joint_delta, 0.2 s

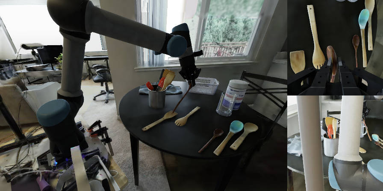R joints -213 -70 88 -125 -100 -26, 624 -296 271, 15 -29 -94, -16 -95 27, 9. Camera 7 -570 509, 60 67 -45, 73 -68 -3

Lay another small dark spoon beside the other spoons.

R521635450500290532492
